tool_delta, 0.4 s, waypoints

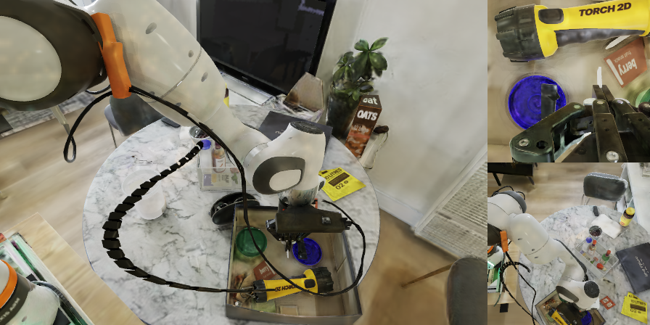R 134 647 342, -1 97 -24, -100 -1 -3, 2. Camera 742, 2 70 71, 100 -3 0

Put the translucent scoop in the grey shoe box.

R480489546502496498498
